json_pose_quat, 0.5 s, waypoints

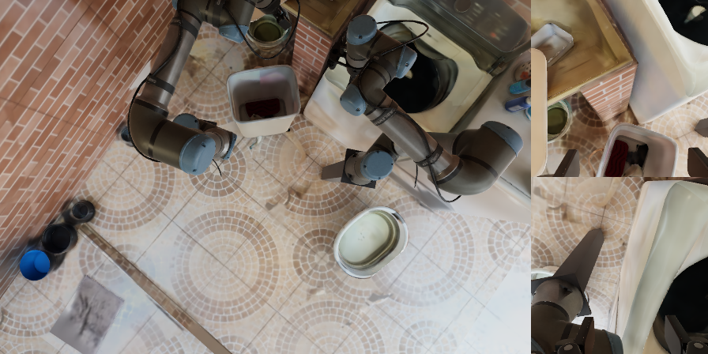R 258 -217 1098, -9 -25 -97, 98 -20 -4, 62. L 434 85 1134, 25 -38 -89, -78 -62 5, 88. Camera -168 33 2199, 3 0 -100, 19 -98 0
{"right": {"position": [0.258, -0.217, 1.098], "rotation": [0.068, 0.767, 0.628, -0.112], "gripper": 0.062}, "left": {"position": [0.434, 0.085, 1.134], "rotation": [0.122, 0.879, -0.417, 0.197], "gripper": 0.088}}

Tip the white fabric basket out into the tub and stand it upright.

{"right": {"position": [0.231, -0.098, 0.989], "rotation": [0.075, 0.499, 0.844, -0.184]}, "left": {"position": [0.435, 0.028, 1.126], "rotation": [0.124, 0.855, -0.462, 0.200]}}
